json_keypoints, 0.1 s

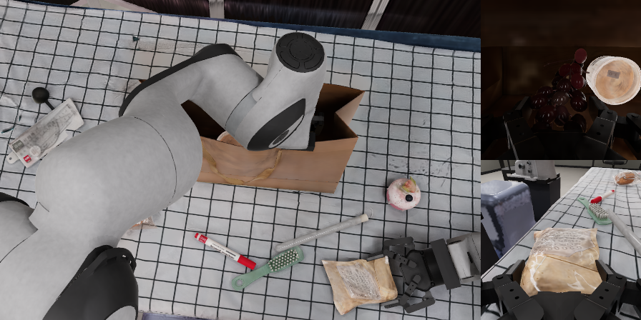R 287 -254 21, -32 85 -43, 93 36 0, 85. L 542 -25 142, -1 -1 -100, -5 100 -1, 69. Camera 187 18 1095, 29 4 -96, 12 -99 0
{"right": {"points": [326.1, -355.3, 72.0, 238.4, -272.7, 20.6, 336.4, -235.1, 20.9]}, "left": {"points": [542.5, -23.9, 261.8, 539.5, 19.7, 141.5, 544.1, -69.5, 142.2]}}

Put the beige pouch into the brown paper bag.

{"right": {"points": [326.8, -356.4, 72.5, 239.4, -273.4, 21.2, 337.5, -236.3, 21.4]}, "left": {"points": [541.1, -23.7, 264.5, 539.5, 0.7, 144.4, 542.0, -48.9, 144.6]}}
